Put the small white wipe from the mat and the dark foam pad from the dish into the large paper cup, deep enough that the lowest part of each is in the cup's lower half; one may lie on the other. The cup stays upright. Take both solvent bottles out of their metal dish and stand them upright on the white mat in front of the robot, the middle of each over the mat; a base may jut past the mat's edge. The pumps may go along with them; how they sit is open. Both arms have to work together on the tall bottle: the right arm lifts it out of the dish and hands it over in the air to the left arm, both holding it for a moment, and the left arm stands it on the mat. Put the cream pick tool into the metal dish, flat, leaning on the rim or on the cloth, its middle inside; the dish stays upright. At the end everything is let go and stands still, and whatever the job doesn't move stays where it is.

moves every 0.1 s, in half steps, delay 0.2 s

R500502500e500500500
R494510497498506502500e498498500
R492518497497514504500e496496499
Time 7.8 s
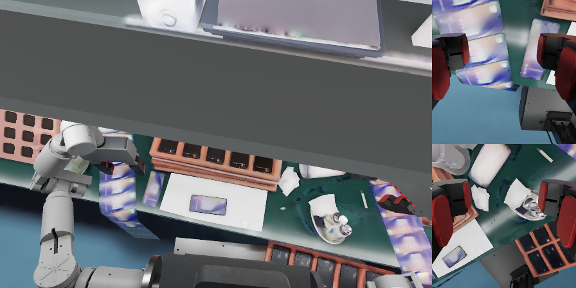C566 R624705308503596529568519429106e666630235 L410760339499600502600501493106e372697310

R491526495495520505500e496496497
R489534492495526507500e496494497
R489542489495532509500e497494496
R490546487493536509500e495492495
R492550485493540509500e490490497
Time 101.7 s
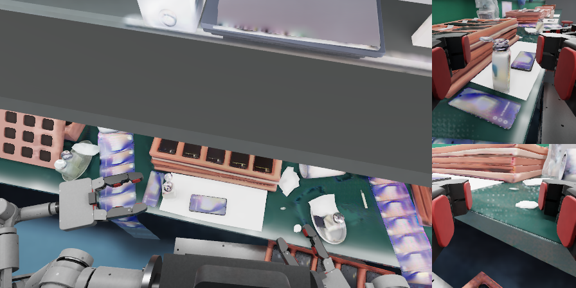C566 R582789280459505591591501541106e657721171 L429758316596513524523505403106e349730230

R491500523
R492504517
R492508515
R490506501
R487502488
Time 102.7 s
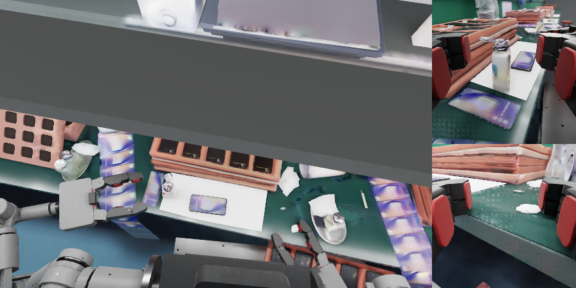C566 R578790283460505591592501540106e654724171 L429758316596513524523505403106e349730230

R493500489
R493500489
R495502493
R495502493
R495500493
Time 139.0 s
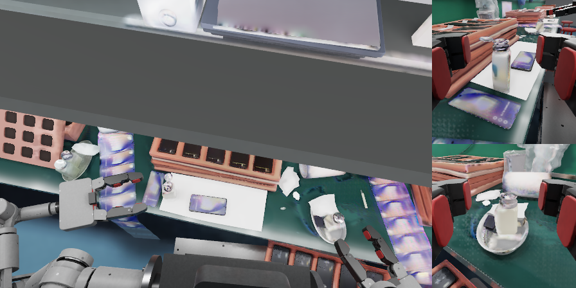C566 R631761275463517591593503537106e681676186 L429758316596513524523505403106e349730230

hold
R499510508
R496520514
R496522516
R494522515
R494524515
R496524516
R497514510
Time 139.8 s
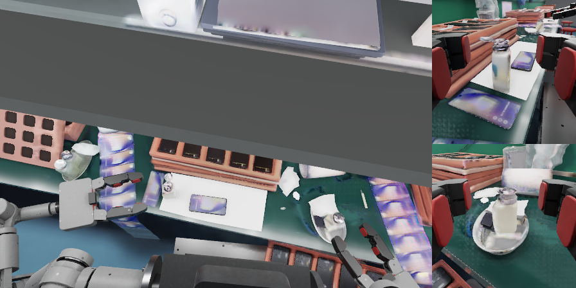C566 R630766278463517591593502537106e680679184 L429758316596513524523505403106e349730230

R497514510
R496520514
R496524516
R494522515
R494522515
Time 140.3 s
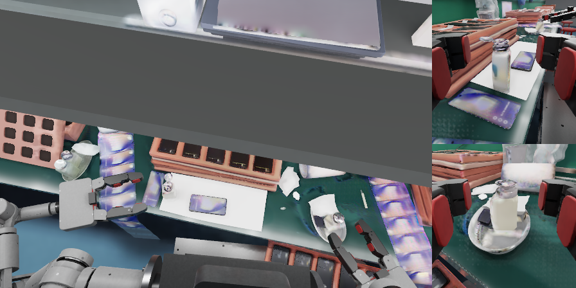C566 R630771282463517591593502537106e679684182 L429758316596513524523505403106e349730230

R494524515
R497516510
R496512512
R494518517
R491520519
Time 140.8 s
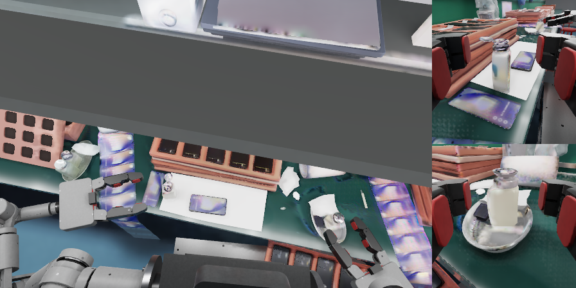C566 R628776285463517591593502537106e677690180 L429758316596513524523505403106e349730230

R491520519
R494514513
R494512517
R491512521
R491512523
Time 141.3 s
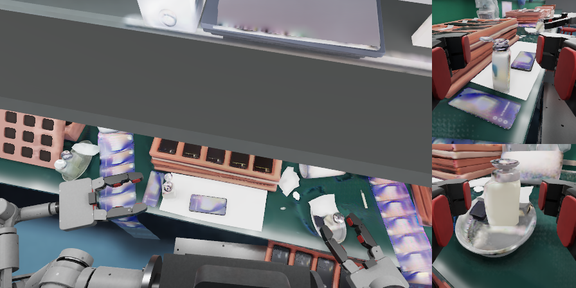C566 R627781290463517591593502537106e676694179 L429758316596513524523505403106e349730230

R494508513
R497504504500500500460
R500500500500500500460
R500500500500500500460
R500500500500500500460
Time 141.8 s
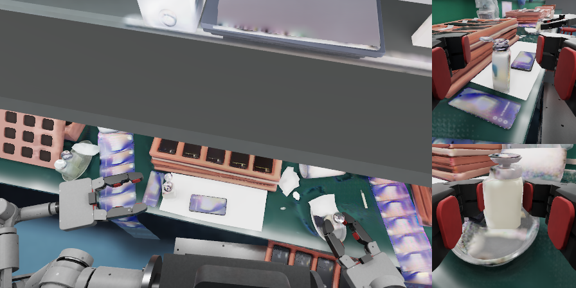C566 R626782293463517591593501537058e675697179 L429758316596513524523505403106e349730230

R500500500500500500462
R500500500500500500483
R500500500500500500492
R500500500500500500492
R500500500500500500491
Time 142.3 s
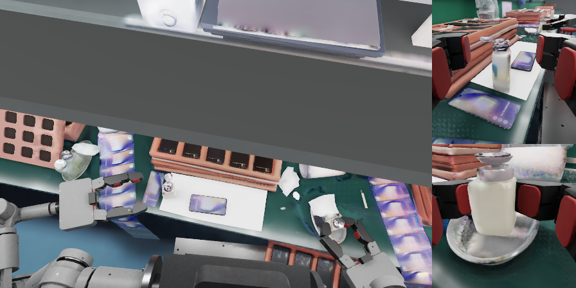C566 R626783293463517591593501537020e676695180 L429758316596513524523505403106e349730230

R500474500
R500450500
R500424498
R500402500
R500444498
R502488500
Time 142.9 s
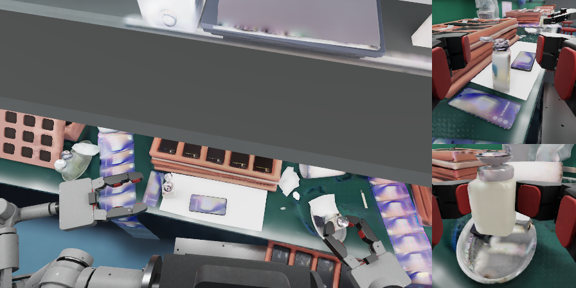C566 R625767293463517591593502537021e679685184 L429758316596513524523505403106e349730230

hold
hold
hold
hold
R496504499500502500491e497504494
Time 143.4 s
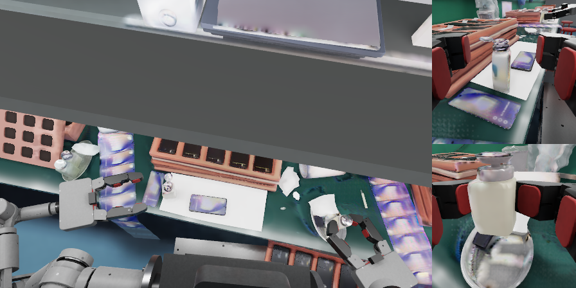C566 R625766293463517591593502537021e680681186 L429758316596513524523505403106e349730230

R482514500500510498491e486526472
R460524501502516498491e469554445
R430526507502520502491e453580429
R401518517503520504491e439596429
R383504527503516506491e431602440
R376484534505510509491e429596454
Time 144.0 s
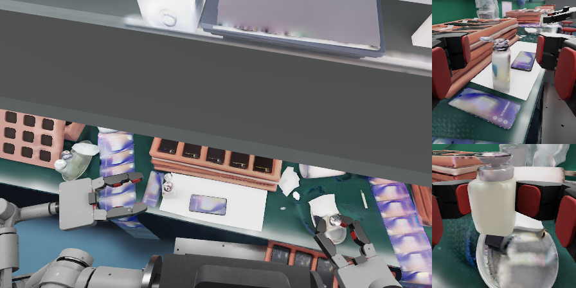C566 R611771294476516596597501525021e673693176 L429758316596513524523505403106e349730230

R393474530505506509491e441574470
R433478521503502506491e462546485
R472490510e485516494
R496498501
hold
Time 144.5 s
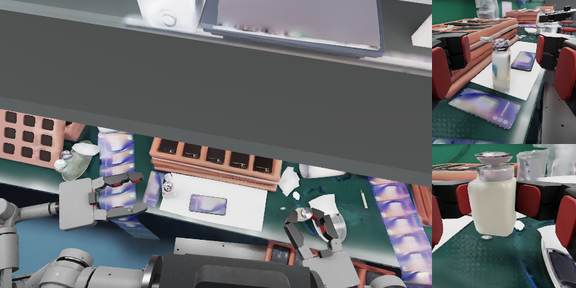C566 R589766301480511597598506519021e660711167 L429758316596513524523505403106e349730230

hold
hold
R488506502e492508497
R456522510498498498491e469530490
R419540520497494496491e441554486
R385554527497490496491e419572487
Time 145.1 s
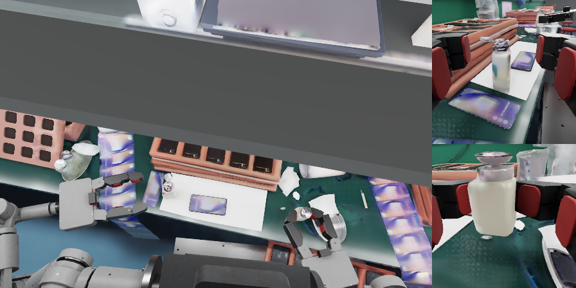C566 R586768302480512597598506520021e655715167 L429758316596513524523505403106e349730230

R362552536497488496491e400584495
R351546541497488496491e393580504
R362536540496488497491e398568511
R384522535498490498491e414552513
R426512523498494498491e446532511
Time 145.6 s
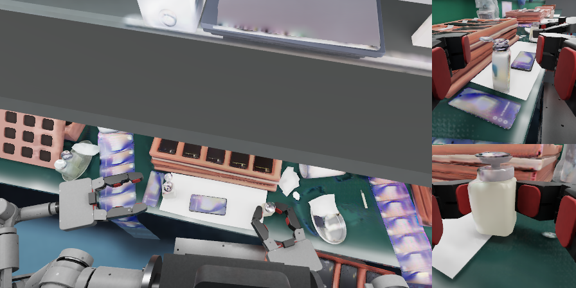C566 R551782310470517594595503530021e635731165 L429758316596513524523505403106e349730230

R470502510e479512505
R494498503
hold
hold
hold
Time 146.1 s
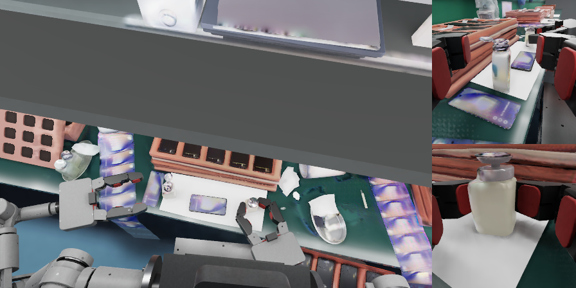C566 R542783313468518593595502532021e625737167 L429758316596513524523505403106e349730230

R500502500
R500504500
R500502500500500500540
R500502500500500500540
R500502500500500500540
R500500500500500500540
R500500498500500500540
R500500500500500500521
R500502500500500500531
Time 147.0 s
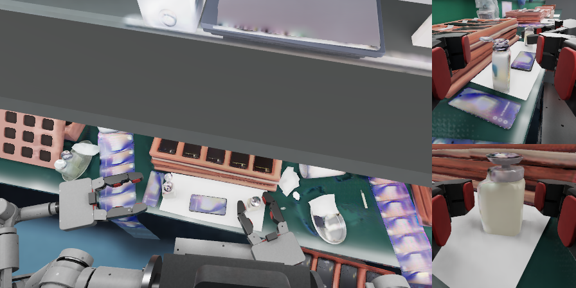C566 R542783313468517593595502532079e625737167 L429758316596513524523505403106e349730230

R500500500500500500505
hold
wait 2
R504496488
R507494477
R510494473
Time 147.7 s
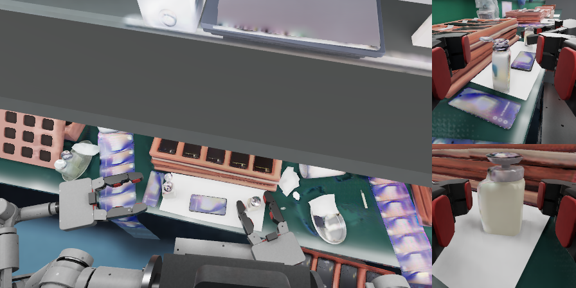C566 R542782313468517593595502532106e626736167 L429758316596513524523505403106e349730230

R509494475
R509492475
R510492473
R506496485
R504494486
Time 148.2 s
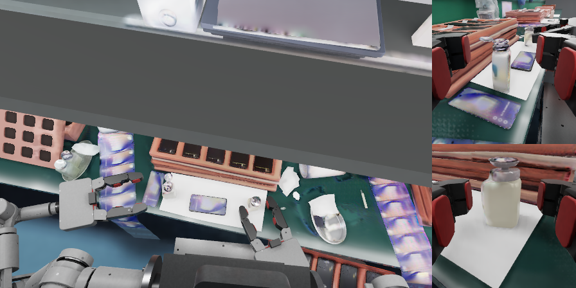C566 R545780306468517593595501532106e629732164 L429758316596513524523505403106e349730230

R507488481
R507488477
R507490481
R506490483
R506490483
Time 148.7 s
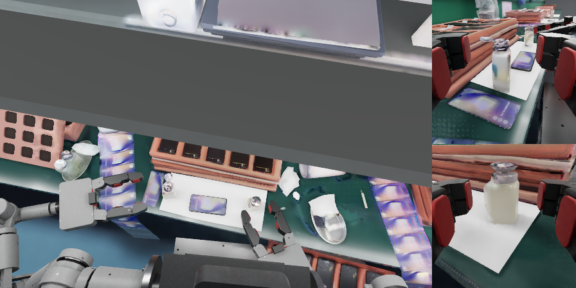C566 R546778302468517593595502532106e632728161 L429758316596513524523505403106e349730230

R504492484
R503494490
R506472483
R510450471
R507468481
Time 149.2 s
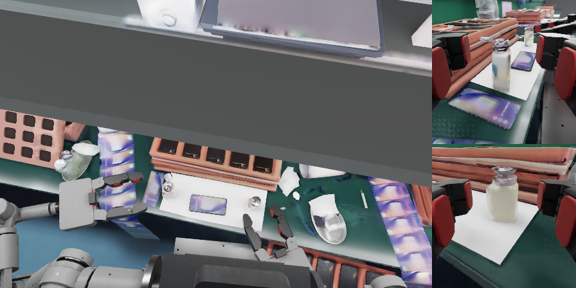C566 R548774298468517593595502532106e634724159 L429758316596513524523505403106e349730230

R503494492
hold
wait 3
R508500503502500498500e504500503
R529500506508498489500e521496507
R559500512515494480500e545488514
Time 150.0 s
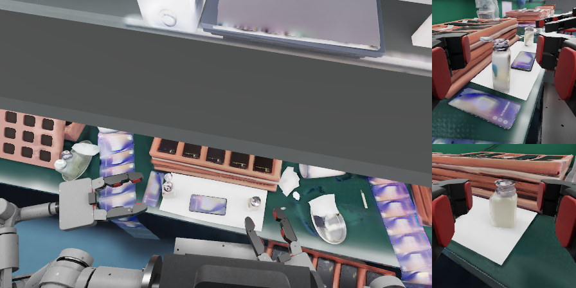C566 R549770295468517593595501532106e638719158 L429758316596513524523505403106e349730230

R580494519524488471500e564482523
R590484520531482462500e580474533
R588472520536474456500e591464542
R575464516536464454500e598454553
R559458510539456451500e600444566
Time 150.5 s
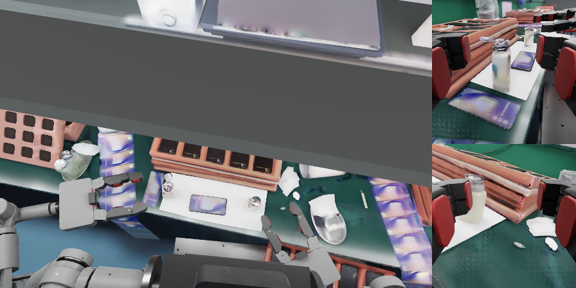C566 R569767299459506591585467540106e654713166 L429758316596513524523505403106e349730230

R541466497535448448500e597436575
R531474492531444448500e588426584
R526490485525442447500e577422589
R528502484519442444500e564416593
R534512484513446445500e550416591
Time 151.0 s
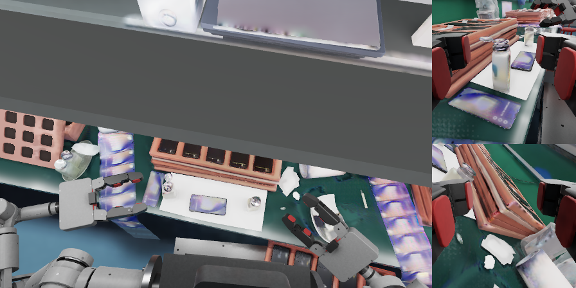C566 R581759299424509564536423553106e676697184 L429758316596513524523505403106e349730230

R538518489509450449500e537422588
R539520495506458454500e521442571
R544516506505470460500e510446560
R531508508504478472500e506458549
R520508503502486482500e502476531
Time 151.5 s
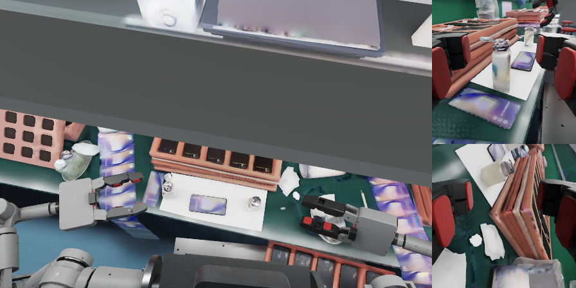C566 R591762299415541533478415549106e686679204 L429758316596513524523505403106e349730230

R508504501501494492500e501492510
hold
hold
hold
hold
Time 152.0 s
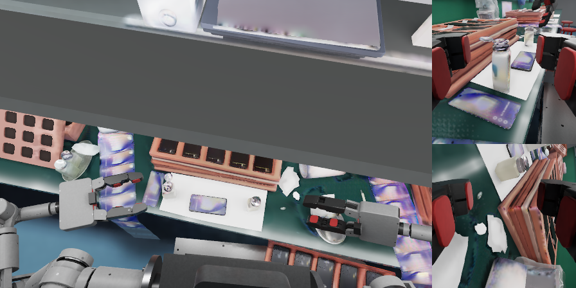C566 R594763299416547528468417546106e687674210 L429758316596513524523505403106e349730230

R502502498498498498500e499496504
R505506491497492492500e501480520
R510514483494484483500e501458540
R517520478492476473500e496440564
R522524475491470464500e487426581
R526526473489466458500e475418596
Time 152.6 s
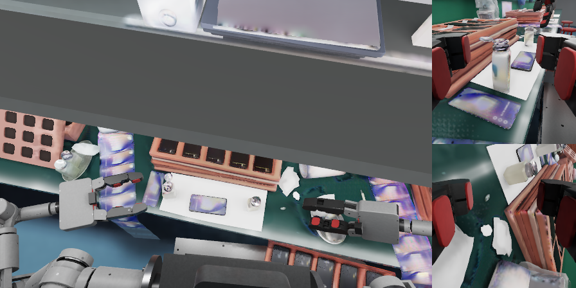C566 R596766296420558517455424546106e685666219 L429758316596513524523505403106e349730230

R530526474488460454500e461414610
R533524478490460452500e446418616
R533522482490458450500e430422616
R527518492492458453500e416432614
R521516497494460455500e409444607
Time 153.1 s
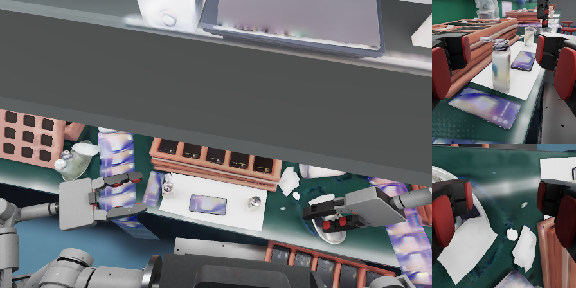C566 R604772290450586487415455529106e674646244 L429758316596513524523505403106e349730230

R514510502497464459500e407456591
R510508503499468464500e411466575
R503508504500472470500e421478560
R499506504501478480500e438486544
R498502502500488488500e463492523
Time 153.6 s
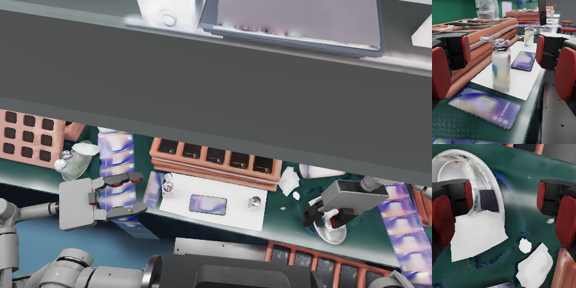C566 R607775290489596476401489501106e655635266 L429758316596513524523505403106e349730230

R498500500501496496500e485498510
hold
hold
hold
hold
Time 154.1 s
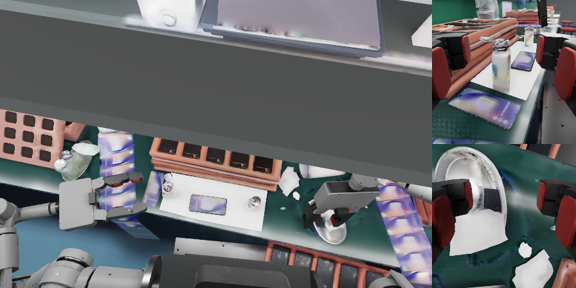C566 R608775290495597475400494496106e646633271 L429758316596513524523505403106e349730230

R484512498500496500500e480498514
R455540488500492500500e441490531
R438558478500490500500e416488539
R451550477498492500500e427492533
R479522489e466498516
R494504497
